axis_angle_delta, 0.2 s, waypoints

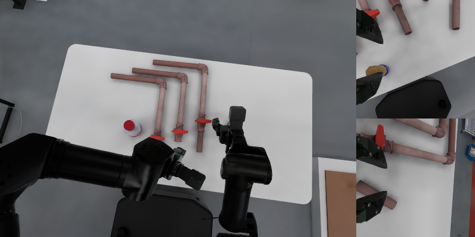R 568 -212 70, 57 5 -82, 10 -100 1, 49. L 358 -40 123, -1 -18 -98, -93 36 -6, 60. Camera 358 -42 964, 20 3 -98, 14 -99 0

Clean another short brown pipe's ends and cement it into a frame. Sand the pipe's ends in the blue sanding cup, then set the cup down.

right position: -0.6 -0.6 -0.8; rotation: 0.05 -0.05 -1.00 9.8; gripper: 5.1
left position: -0.9 0.7 -0.1; rotation: 0.31 -0.10 -0.94 10.0; gripper: 6.1
